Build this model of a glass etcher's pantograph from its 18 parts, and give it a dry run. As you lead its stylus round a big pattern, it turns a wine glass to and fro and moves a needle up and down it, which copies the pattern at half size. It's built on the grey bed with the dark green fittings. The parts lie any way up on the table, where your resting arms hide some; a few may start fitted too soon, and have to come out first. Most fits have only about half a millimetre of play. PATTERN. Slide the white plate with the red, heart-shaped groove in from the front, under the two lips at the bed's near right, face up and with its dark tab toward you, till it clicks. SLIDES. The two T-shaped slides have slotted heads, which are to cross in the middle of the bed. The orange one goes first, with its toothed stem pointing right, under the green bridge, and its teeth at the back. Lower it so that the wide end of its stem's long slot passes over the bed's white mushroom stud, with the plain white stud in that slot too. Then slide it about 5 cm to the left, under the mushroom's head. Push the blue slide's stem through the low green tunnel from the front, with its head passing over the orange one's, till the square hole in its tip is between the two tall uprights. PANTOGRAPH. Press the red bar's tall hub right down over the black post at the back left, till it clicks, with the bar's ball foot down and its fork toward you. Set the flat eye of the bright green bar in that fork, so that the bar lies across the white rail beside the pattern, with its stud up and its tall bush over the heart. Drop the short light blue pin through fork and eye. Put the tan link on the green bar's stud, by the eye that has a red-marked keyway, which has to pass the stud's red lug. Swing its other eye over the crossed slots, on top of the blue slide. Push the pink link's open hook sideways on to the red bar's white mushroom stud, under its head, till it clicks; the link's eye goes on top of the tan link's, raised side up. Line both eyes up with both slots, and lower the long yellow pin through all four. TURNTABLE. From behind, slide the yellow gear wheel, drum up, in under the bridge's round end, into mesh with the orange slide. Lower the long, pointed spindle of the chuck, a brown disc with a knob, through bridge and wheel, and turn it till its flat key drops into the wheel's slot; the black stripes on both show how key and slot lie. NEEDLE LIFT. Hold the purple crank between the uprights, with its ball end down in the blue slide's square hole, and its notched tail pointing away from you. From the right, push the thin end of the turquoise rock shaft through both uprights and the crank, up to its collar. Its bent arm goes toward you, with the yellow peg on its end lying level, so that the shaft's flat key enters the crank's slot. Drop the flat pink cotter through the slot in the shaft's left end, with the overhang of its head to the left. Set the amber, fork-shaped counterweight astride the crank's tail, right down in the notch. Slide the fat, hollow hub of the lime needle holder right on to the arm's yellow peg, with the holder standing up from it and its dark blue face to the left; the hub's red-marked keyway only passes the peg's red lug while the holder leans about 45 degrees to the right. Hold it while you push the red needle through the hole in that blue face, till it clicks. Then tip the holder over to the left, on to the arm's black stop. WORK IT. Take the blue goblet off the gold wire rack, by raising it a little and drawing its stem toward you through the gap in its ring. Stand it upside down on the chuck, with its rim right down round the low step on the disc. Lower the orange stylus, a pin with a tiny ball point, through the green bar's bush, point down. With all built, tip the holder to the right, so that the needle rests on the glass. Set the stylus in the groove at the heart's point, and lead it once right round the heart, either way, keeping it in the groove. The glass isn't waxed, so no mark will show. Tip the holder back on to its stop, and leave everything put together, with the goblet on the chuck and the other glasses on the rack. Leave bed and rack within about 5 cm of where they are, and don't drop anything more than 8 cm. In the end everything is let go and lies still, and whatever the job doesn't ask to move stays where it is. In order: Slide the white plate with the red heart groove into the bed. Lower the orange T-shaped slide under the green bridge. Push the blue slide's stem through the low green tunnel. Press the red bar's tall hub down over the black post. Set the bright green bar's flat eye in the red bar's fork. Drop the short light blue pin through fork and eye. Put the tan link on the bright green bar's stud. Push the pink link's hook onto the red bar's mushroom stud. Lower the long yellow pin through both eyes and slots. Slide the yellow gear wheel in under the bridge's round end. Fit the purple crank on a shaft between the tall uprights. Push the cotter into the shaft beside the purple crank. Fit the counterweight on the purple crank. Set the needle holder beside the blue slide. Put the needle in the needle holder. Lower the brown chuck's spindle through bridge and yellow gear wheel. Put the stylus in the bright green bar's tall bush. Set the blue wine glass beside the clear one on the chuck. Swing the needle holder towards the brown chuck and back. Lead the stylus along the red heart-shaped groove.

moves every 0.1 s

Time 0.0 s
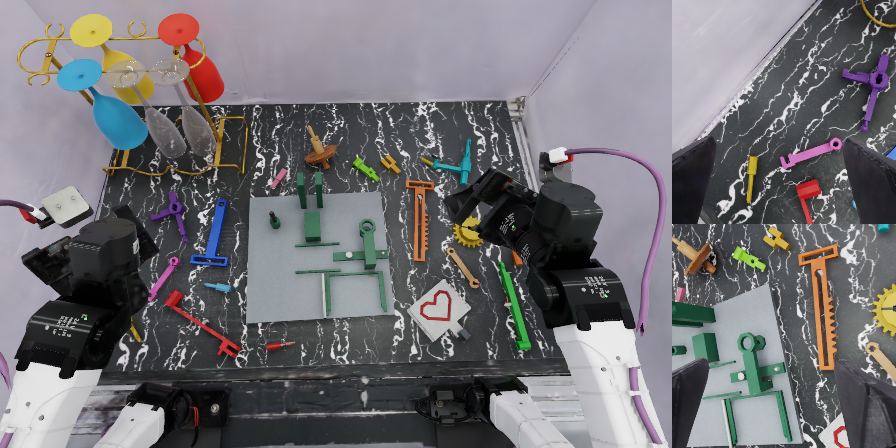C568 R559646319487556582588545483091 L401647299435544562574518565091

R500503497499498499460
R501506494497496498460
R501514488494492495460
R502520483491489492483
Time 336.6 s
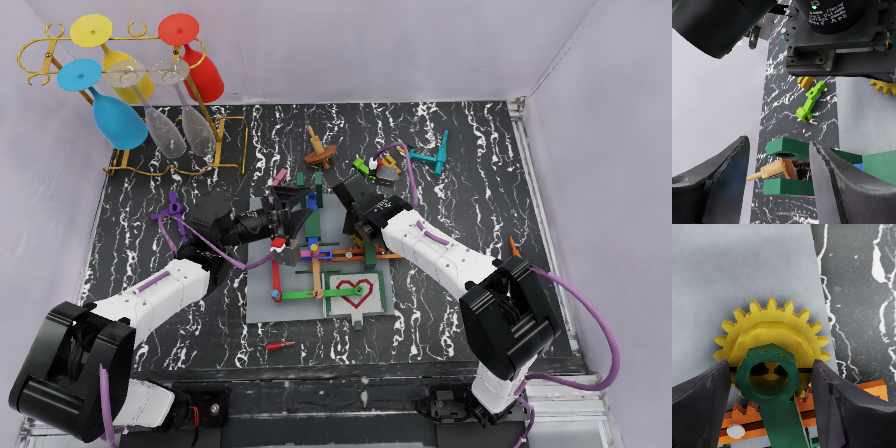C568 R519700330510587549598500480056 L488667328594514531506582443044

hold
hold
hold
R500501500499500500530
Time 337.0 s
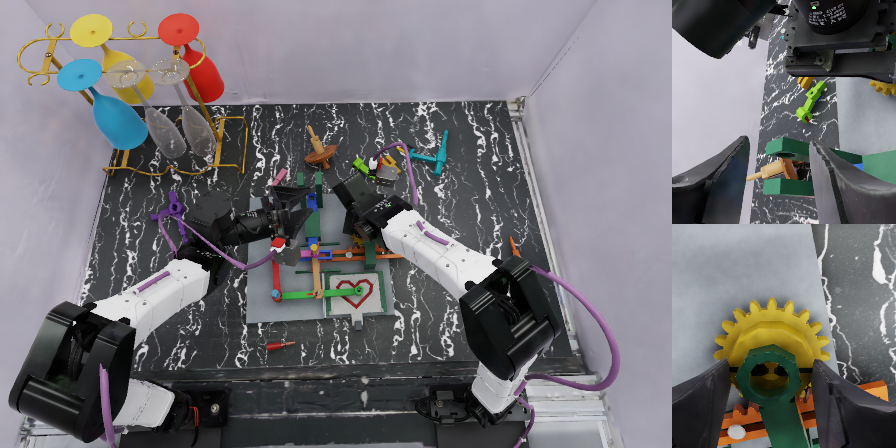C568 R519700330510587549598500480056 L488667328594514531506582443044

R500501500499500500530
R500497499500500500528
R500493498501499501500
R500486497503499502500
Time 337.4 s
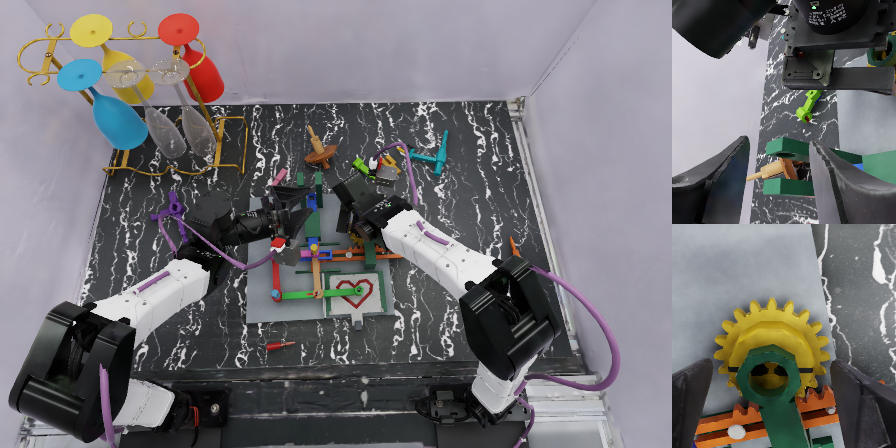C568 R519700330510586549598500480085 L488667328594514531506582443044

R500478496504499503500
R499476496505499503500
R498477497504499503500
R499488496
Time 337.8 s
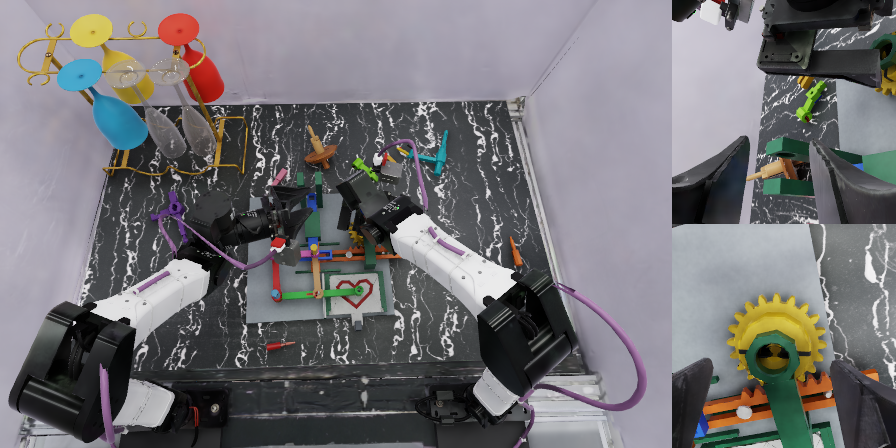C568 R519693330507584554598505480085 L488667328594514531506582443044

R500496496
R501501496
R501502496
R501502496
R501502495
R501501496
R500501496
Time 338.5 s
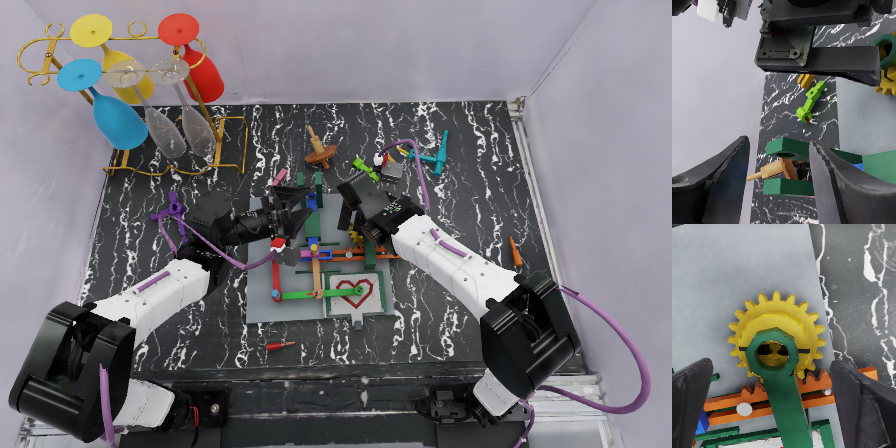C568 R519692329507584554598505480085 L488667328594514531506582443044

R500500497
R499499498
hold
hold
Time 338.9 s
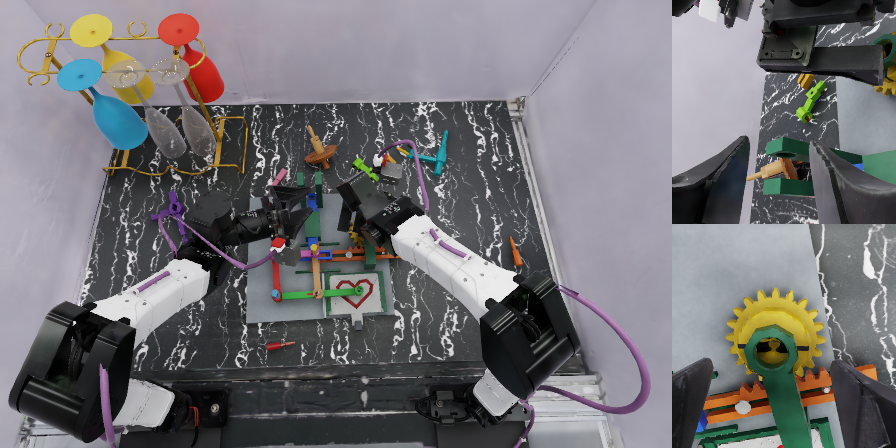C568 R519693329507584553598504480085 L488667328594514531506582443044

hold
hold
hold
hold
R499494501503501502460 L496502500498498499488
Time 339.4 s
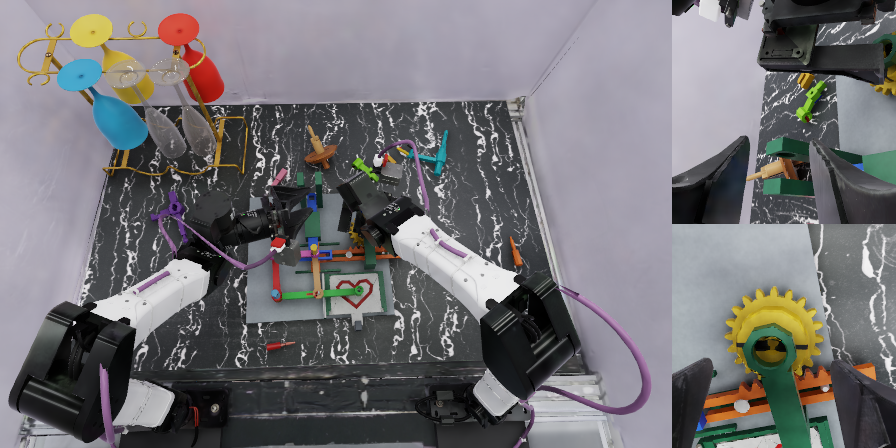C568 R519692328507584553598504480080 L488667328594514531506582443042

R499488501505501503460 L493503501497495498488
R500477502510503505460 L486505501493491497491
R502468505515505506478 L480509501489487495500
R509463512518507507483 L475511501487484494500
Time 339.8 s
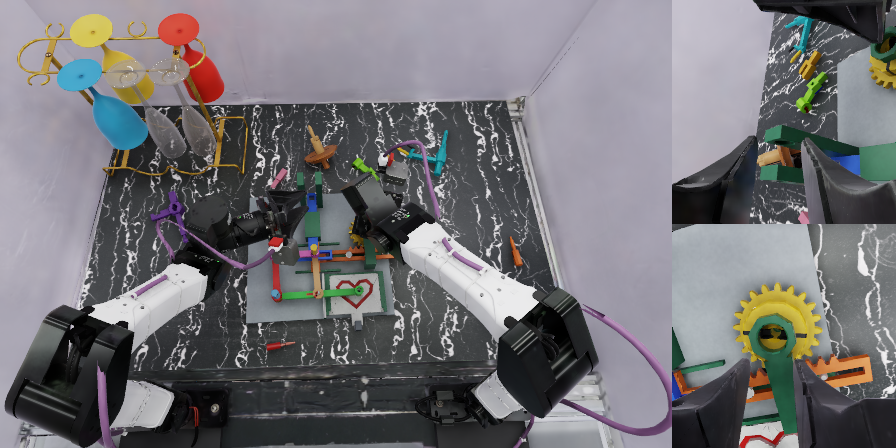C568 R519685327504581559598510481029 L485668328592514537512580441033

R516461520521509508493 L473511502486482493500
R519467523519509507500 L476510502487483494500
R527475529517509506500 L477509503487484494500
R534481534515509505500 L478508503487484494500
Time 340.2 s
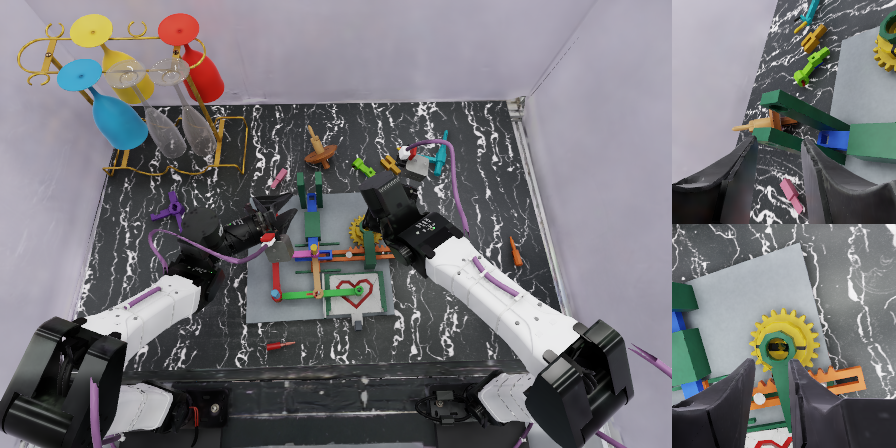C568 R524675331502570571595521477025 L479669328586514549525573436033

R539485537514508504500 L477510503487484494500
R529489530512505503500 L481510502489487495500
R526491530511502503500 L481511501489487495500
R525492530511500503500 L480512501488487494500
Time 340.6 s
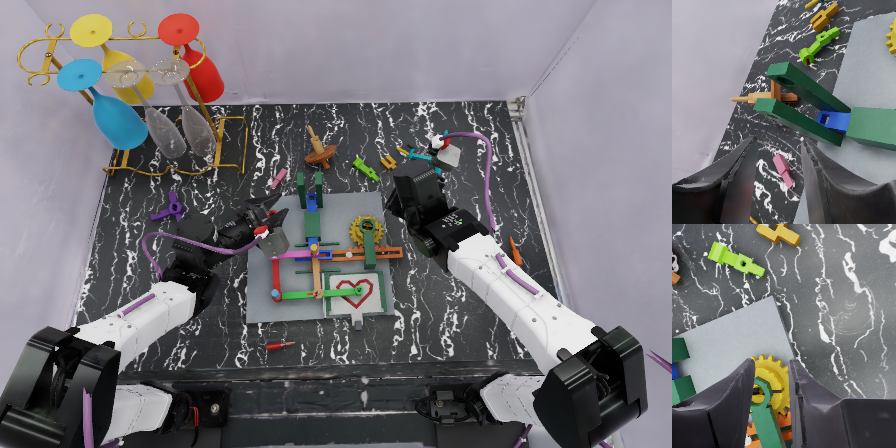C568 R535672339506563577592526472025 L474671329580515559536567434033

R531494534511500504500 L478513501487485494500
R525495529509500503500 L482511501490488495500
R525496530509499503500 L481511500489487495500
R523498531509498503500 L480514499488487495500
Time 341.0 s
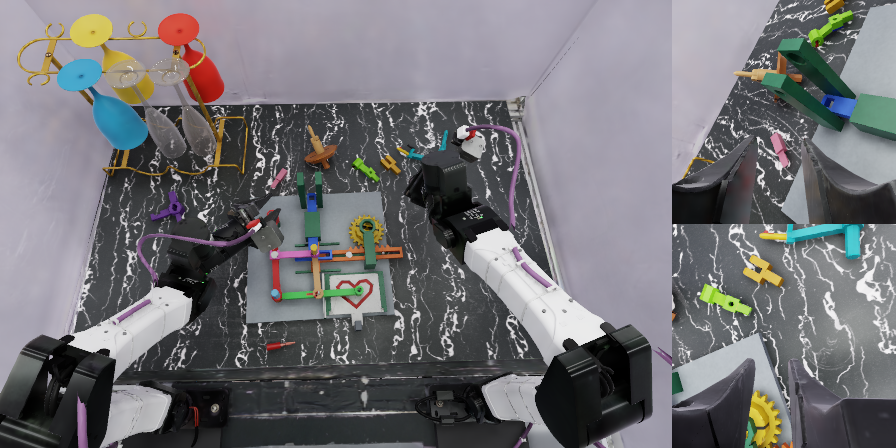C568 R545670346507558581591530471025 L469671330573516566546561435033

R529503534509498503500 L477516499486485494500
R525506529507498502500 L481516499488488495500
R526513529506498501500 L481518499486488495500
R524518529505497501500 L480520498486487495500
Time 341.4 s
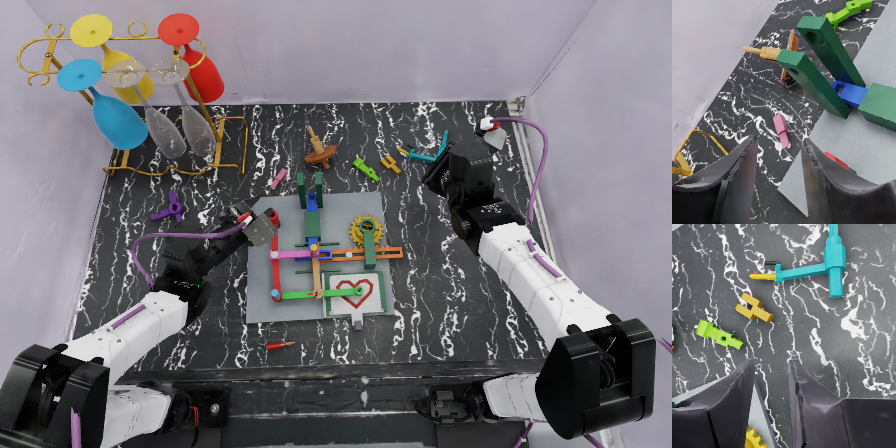C568 R554669353507553585589534471025 L465672330566517573556554437033

R528520533506497502500 L477521498484485495500
R524518528505498501500 L481519497487488496500
R525520528506499501500 L479520497486487496500
R522521528507498502500 L478522497485486495500
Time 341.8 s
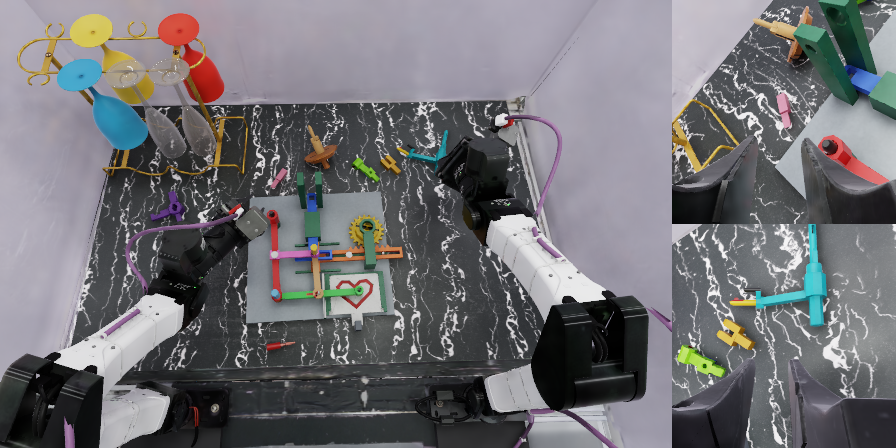C568 R563674359508550586588536471025 L460673331558520579565547440033

R524525530508498502500 L476523496484484495500
R525535528507498502500 L472524497482482493500
R525540525508499502500 L469526497481480493500
R514531519507498501500 L474524496483483494500
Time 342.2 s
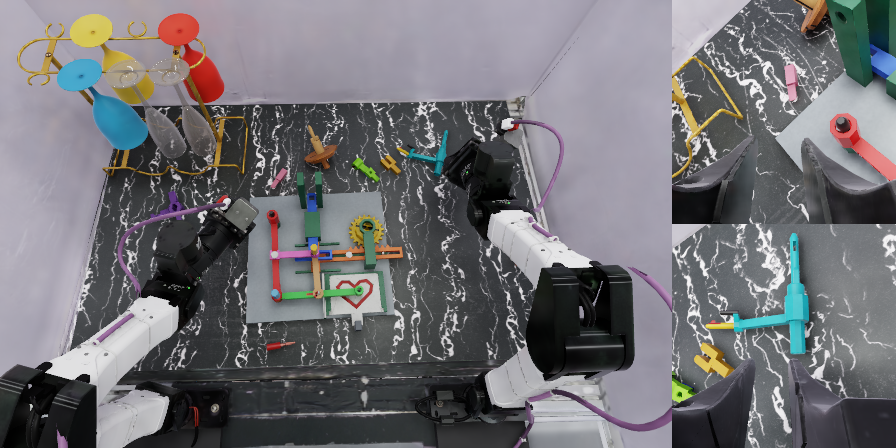C568 R570684365508548587587539470025 L453676331547527584576537446033

R506528515507497501500 L473523496483482494500
R503525513508497500500 L471522497482480493500
R503523512508498500500 L467521498481477491500
R504527509506499500500 L464519500481475491500
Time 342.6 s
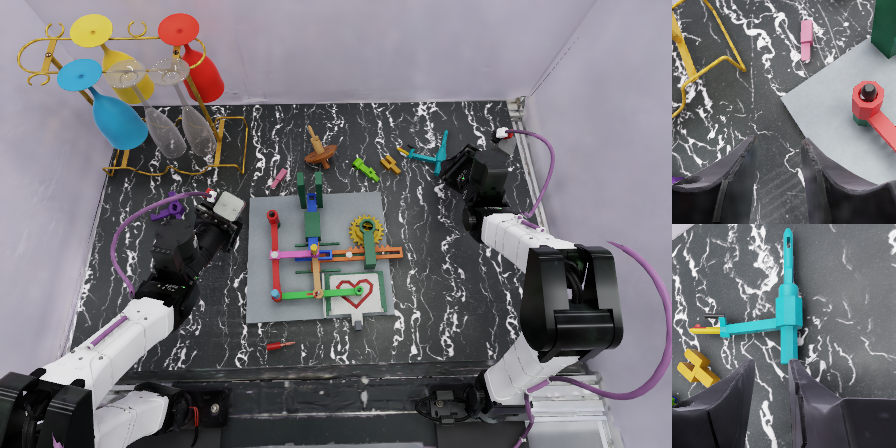C568 R570691367507545589587541473025 L445682330533538587586525456033

R505519506504499500500 L465515502482475491500
R504509507505499500500 L466511504483475490500
R504503506504499500500 L466511503483475490500
R504504505503499500500 L466514502482475490500
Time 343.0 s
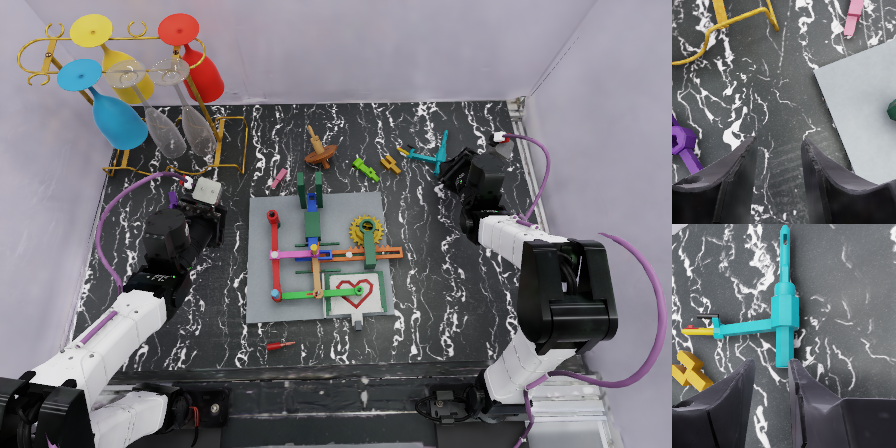C568 R570693368506543590587541474025 L435684331516547587596513475033

R504507504 L466518500480475491500
R504507504 L466522499479475491500
R504507503 L466524497479475491500
R502506502 L466524496479474491500
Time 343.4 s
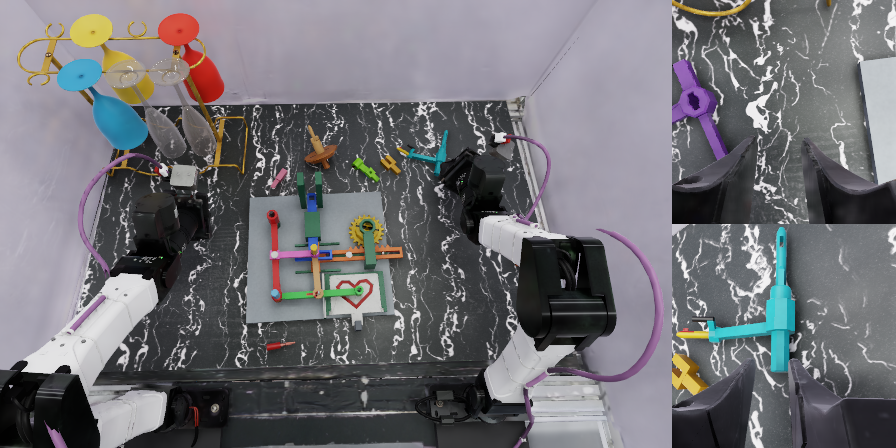C568 R571694369506543590587542474025 L425687332502559580600503496033

R500502501 L467523495480475491500
L470520496481477492500
L478517495485482494500
L482515494486484495500
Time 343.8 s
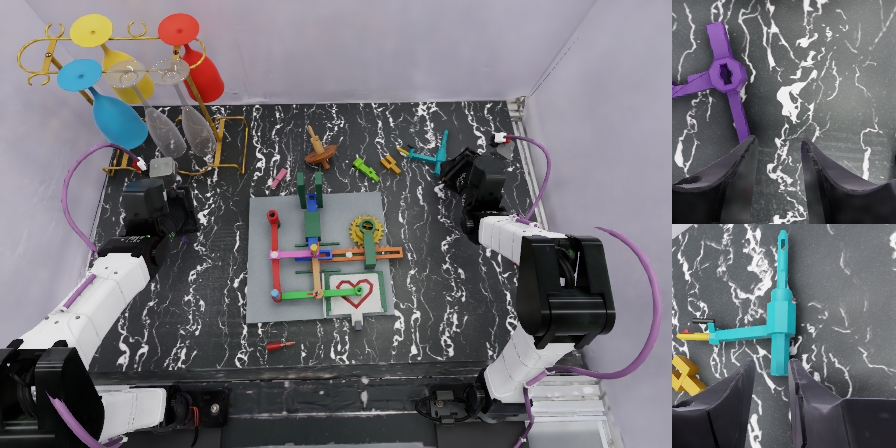C568 R571694369506541591587542475025 L417690332491570571599497515033

R500502499 L485514494488486495500
L485513496489487495500
L488511497491490497500
L490510496492491497500
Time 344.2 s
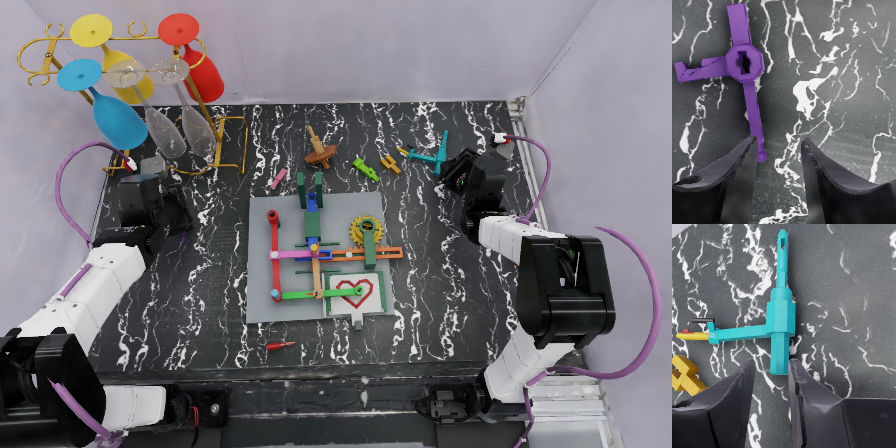C568 R571694369506542591587542475025 L413692332487575564597495525033

L491509497492492497500
L489508498492491497500
L490508499493492498500
L491509498493493498500
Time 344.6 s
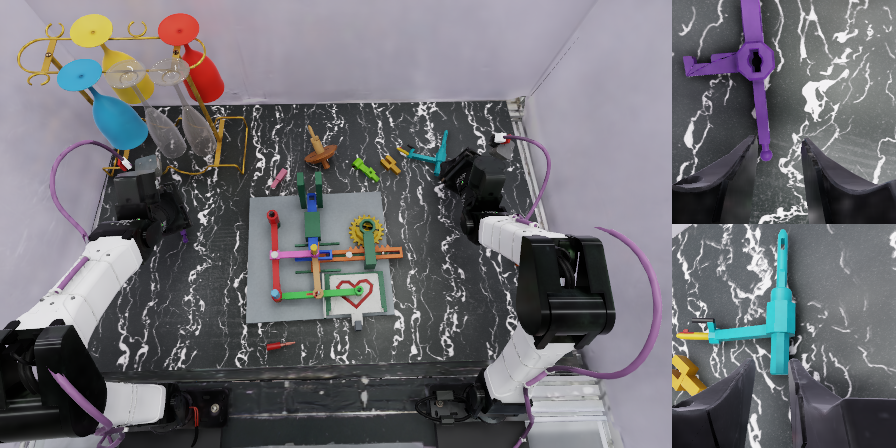C568 R571694369506542591587542475025 L411693332485578561595494530033

L492509497493493498500
L493507498494494499500
L494506498495495499500
L496506498496496499500
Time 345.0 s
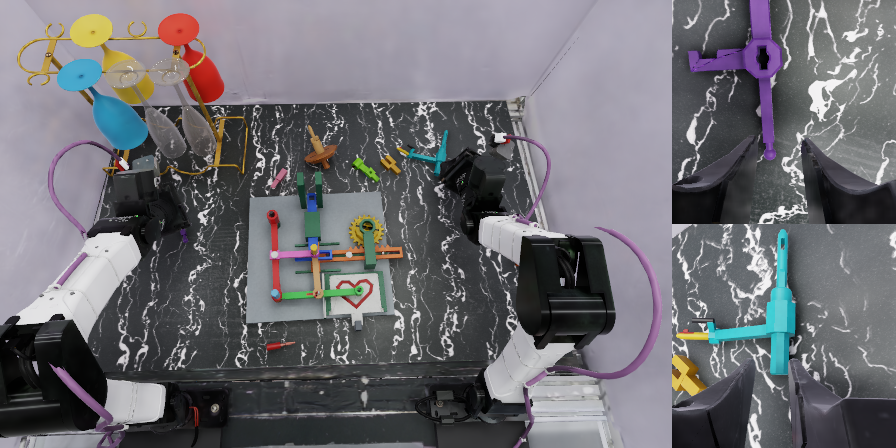C568 R571694369506542591587542475025 L410693331484580558594494533033

L496505498496497499500
L496505499497497500500
L497505499497497500500
L498504500497497500500
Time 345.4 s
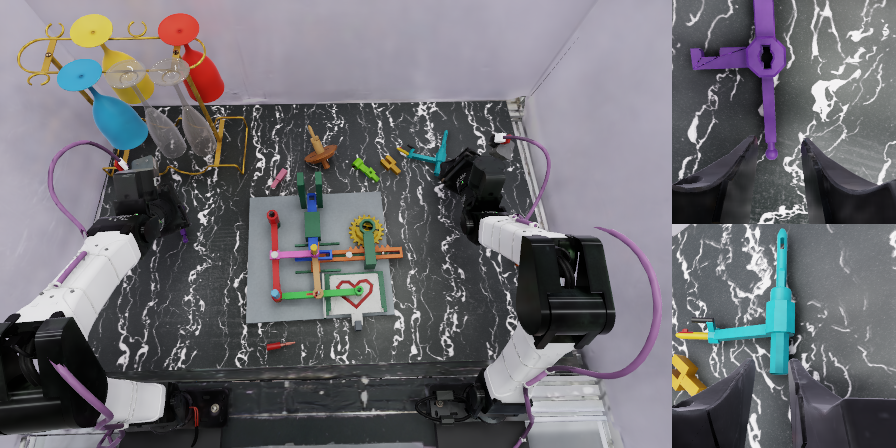C568 R571694369506542591587542475025 L410694331484581557594494535033

L499503499
hold
hold
hold
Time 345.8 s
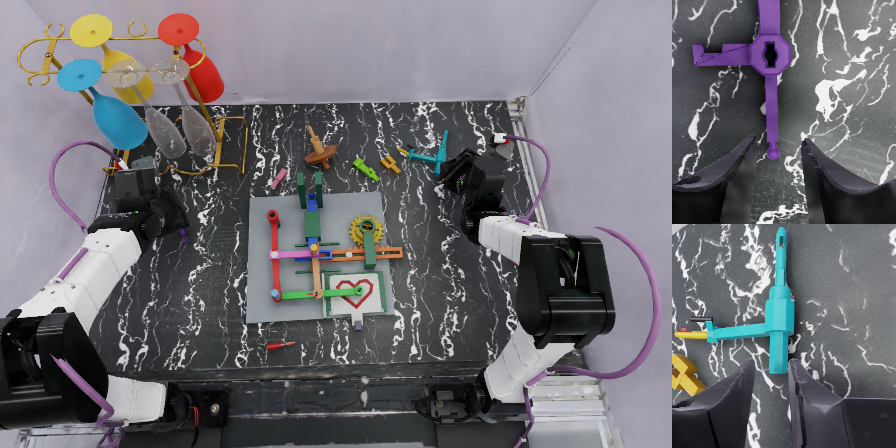C568 R571695369506542591587542475025 L409695331483582555593495537033

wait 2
R499505500 L499506499
R498512501499500501500 L498513498499501500500
R497515502498500502500 L497517497498500500500
R498513504 L496522496497500500500
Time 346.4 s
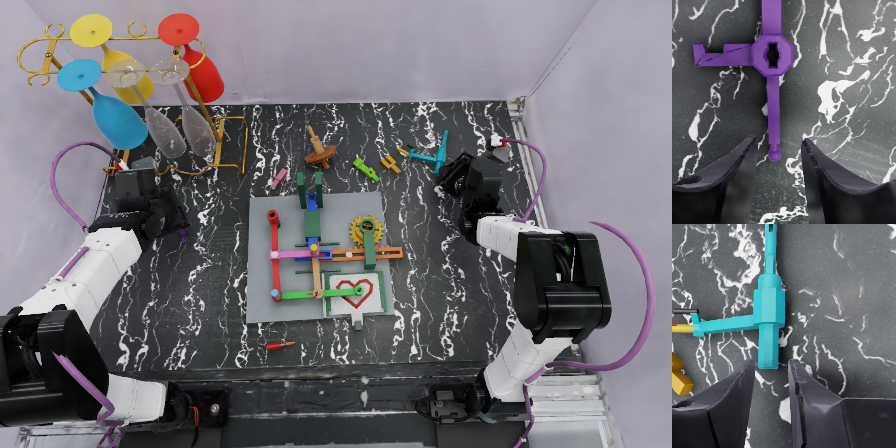C568 R571700368506546589587541473025 L409696331482582554593495537033

R497506508 L497524496496501499500
R497500512502500502500 L498523497496501499500
R497497516503500502500 L499523498496501499500
R498494520505500502500 L501521499497502499500
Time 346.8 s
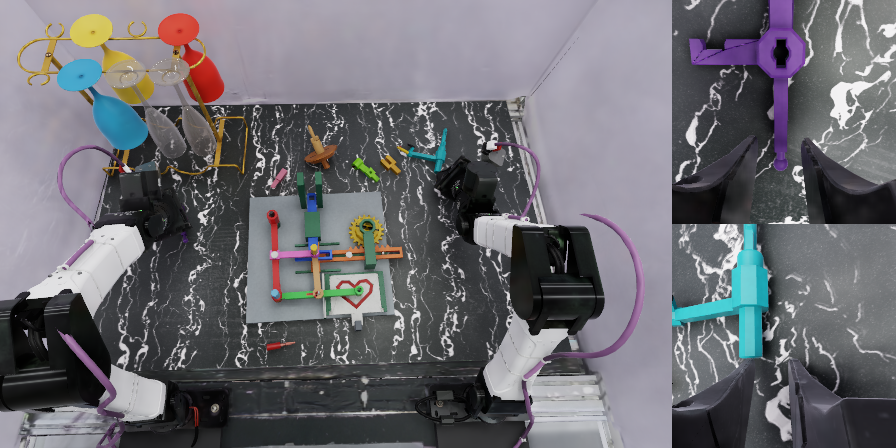C568 R571705369506549587587540472025 L408702330482585550592497539033

R497491518505500502500 L501515500
R497493515504500502500 L501512502499502500500
R497495514503500502500 L501511502
R496496514503500502500 L501512502499502499500
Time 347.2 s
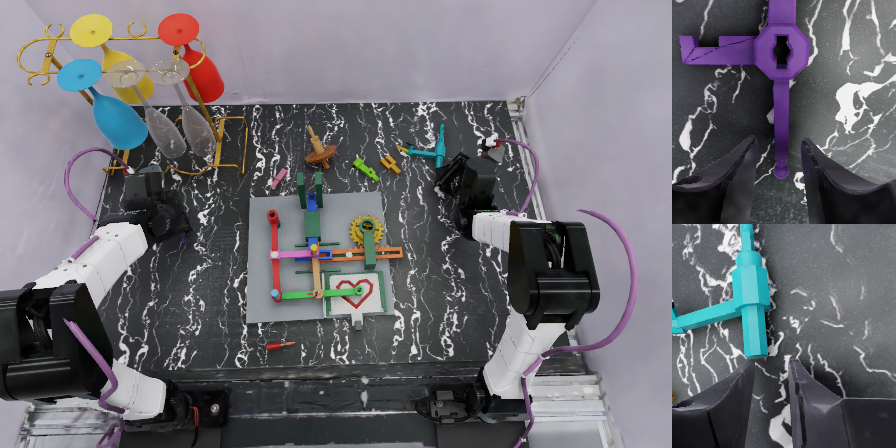C568 R571705371506547588587541473025 L408705330482586547592498539033

R496498513503500502500 L501511503499502499500
R496500511 L501510504499502499500
R496500509 L500506505
R496500507 L500502506
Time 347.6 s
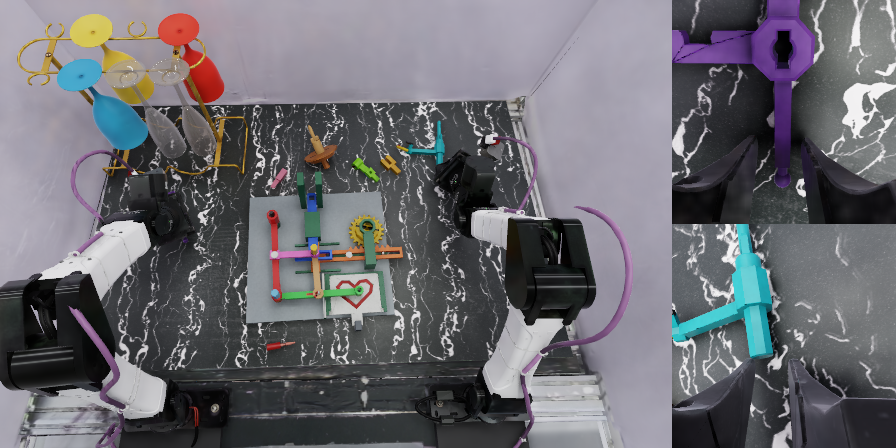C568 R571705374506545589587541474025 L408708329483588545592499539033

R496500505 L500499506
R496500504 L501498506
R496500504 L501499505
R496500503 L501499505
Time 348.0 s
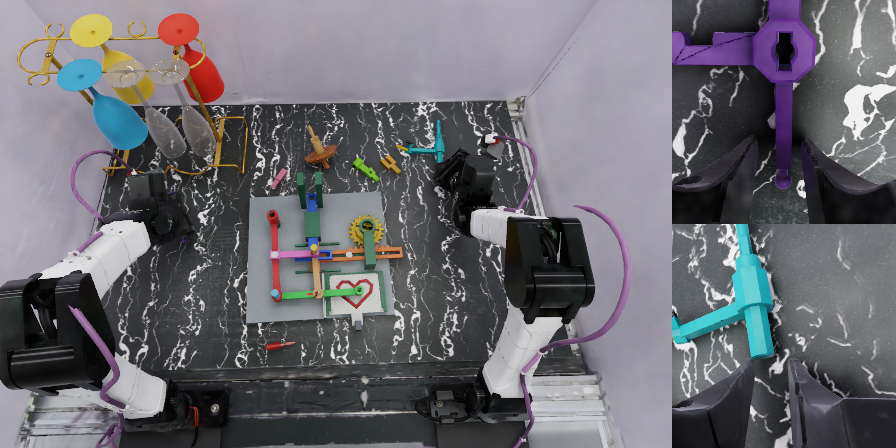C568 R571705374506545589587542474025 L408708330482588545592498539033

R496500501 L501499505
R497500500 L501499504
R497500500 L501500503
R498500500 L501500502
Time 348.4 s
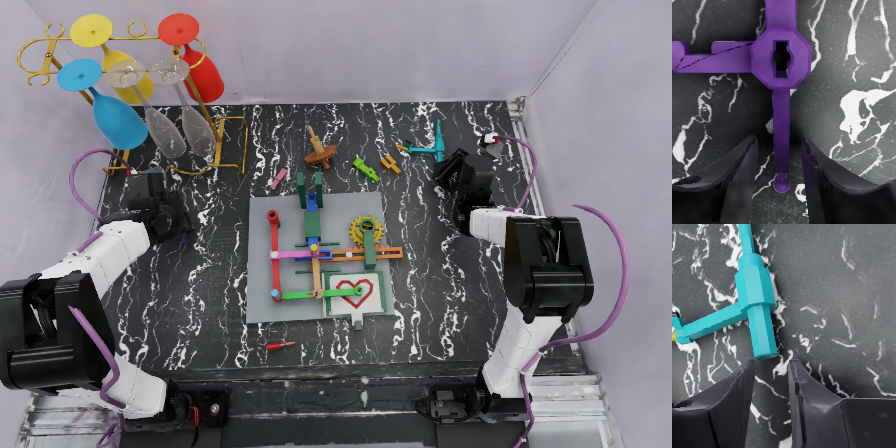C568 R571705375505545589586543474025 L408708331483587546592498538033

hold
hold
hold
R500500499499500500475 L500500499500499501467
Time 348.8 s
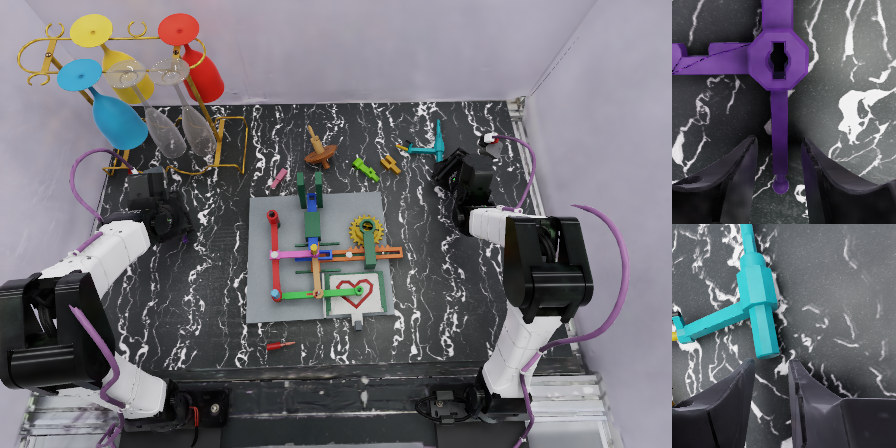C568 R570705375505545589586543473021 L408708331484587547593497537027

R500500499499500500475 L500500499500499501468
R500499500500500500484 L500500499500499500480
R501495503 L501500499500499500491
R501495503 L501500499500499500491
R501495503 L501500499500499500491
R501495503
R501495503
R501495503
R501495503
R501495503
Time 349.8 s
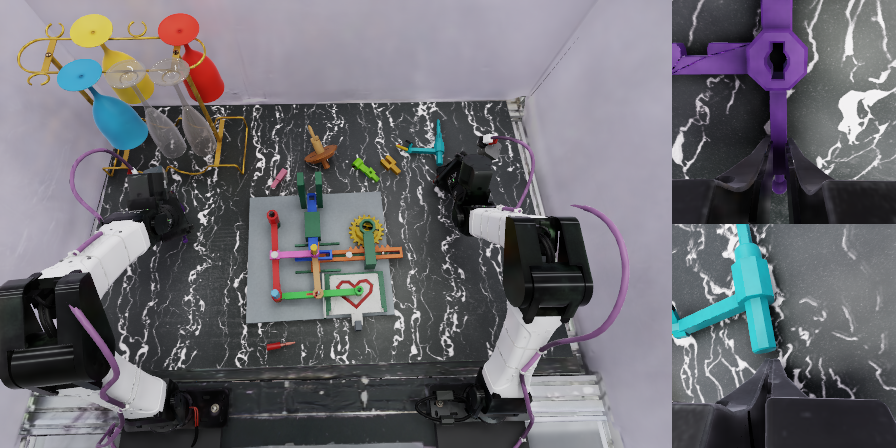C568 R570706374505547588586542473000 L408708331484587547593497538010

R501496502
R501496502
R501497501
hold
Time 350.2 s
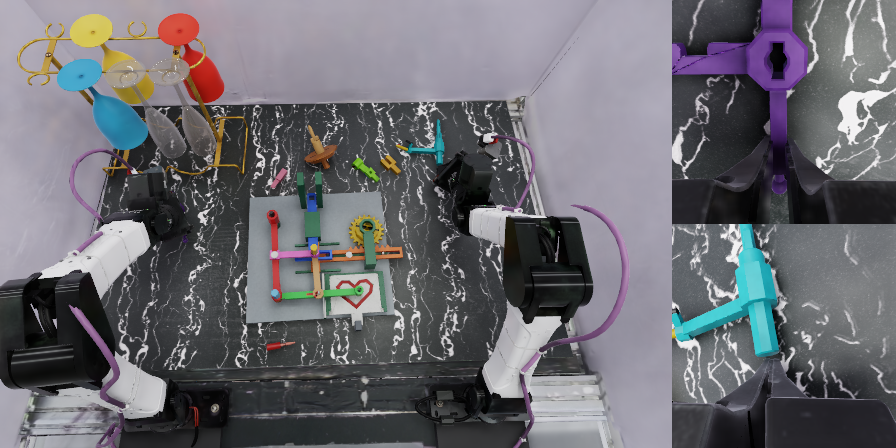C568 R570705375505546589586543473000 L408708331484587547592497538010

hold
hold
hold
hold
R500499500500498499529 L500495494
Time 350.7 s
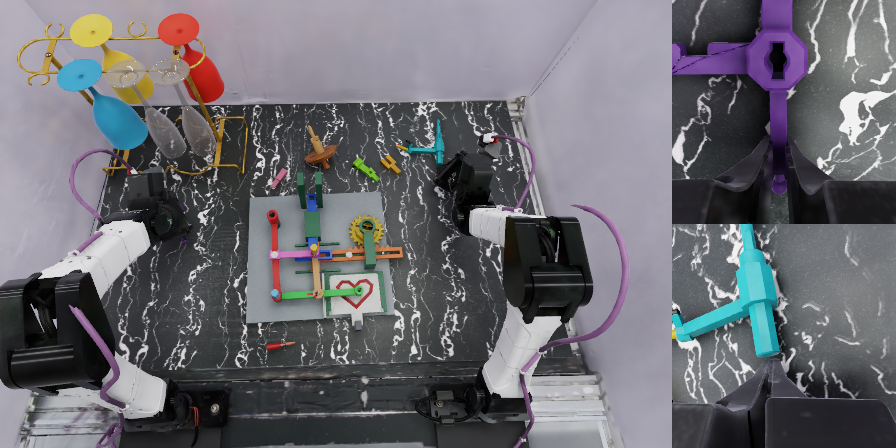C568 R570705375505546589586543473002 L407708331483587547592497538010

R500499500500497499529 L500489489
R500498500500495498525 L500487480500506501491
R499500499499493497500 L500486471500511501491
R500500499498492496500 L500490462500519502491
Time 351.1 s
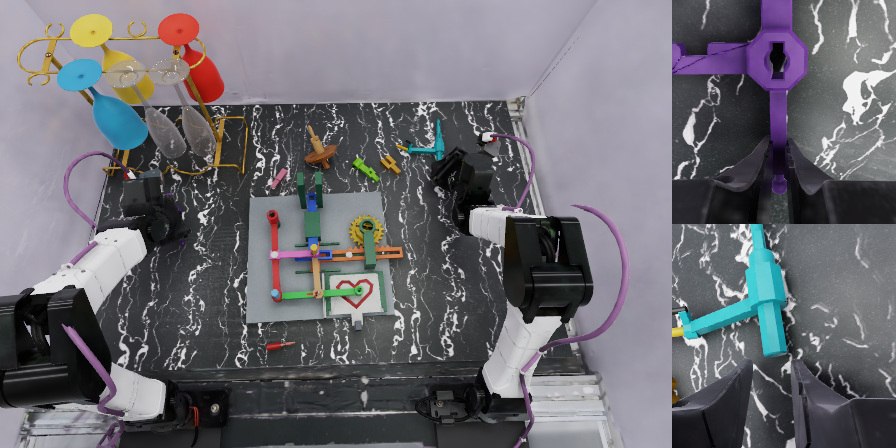C568 R569704375501545589587543477029 L407705327483586548593498535010

R501499499498491495500 L499495460500525503491
R502499499498490495500 L500499460500529503491
R501500498498490495500 L502499463502533503491
R501501497497490495500 L503497467504534503491
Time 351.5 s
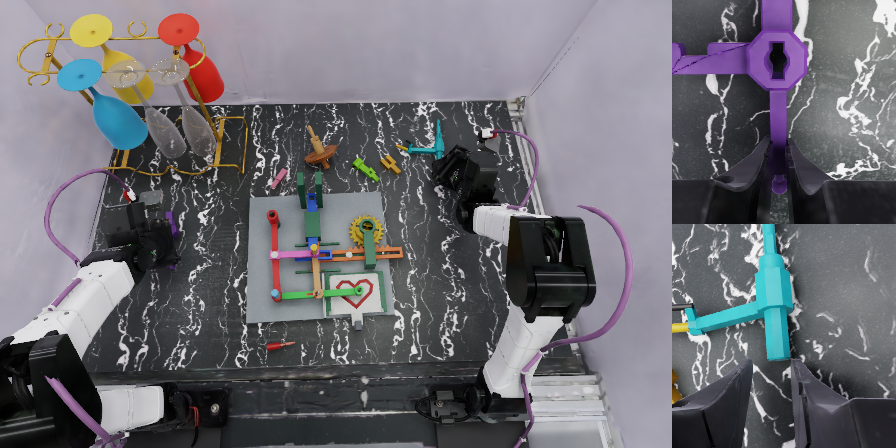C568 R569703376496544589590541484029 L406704313491587549599502515010

R500501497497490495500 L503497468504536502491
R500501497497491496500 L504497468505536502491
R500502497497492496500 L505498467504537502491
R501503496497494497500 L508501464503536502491
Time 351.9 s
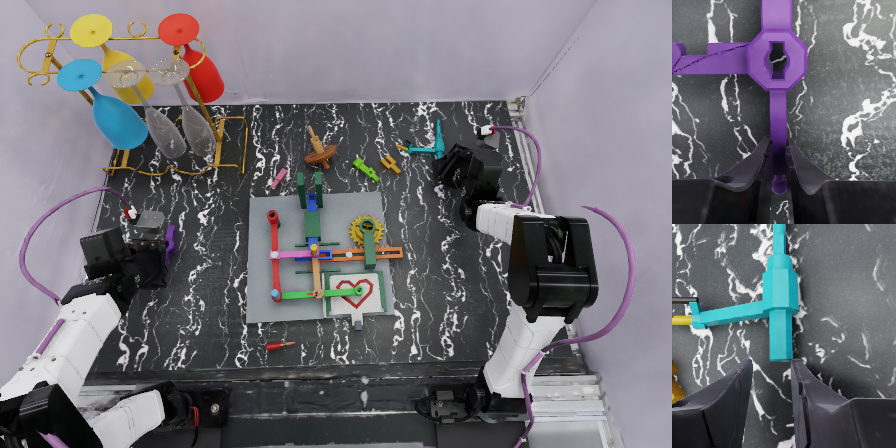C568 R569703376490545589592539490029 L403702303501584554599506489010

R501503496497496497500 L510502463501536501491
R501503496498497498500 L511503465500534501491
R502503497498498498500 L512505466499531500491
R502502497 L514506470499528498491
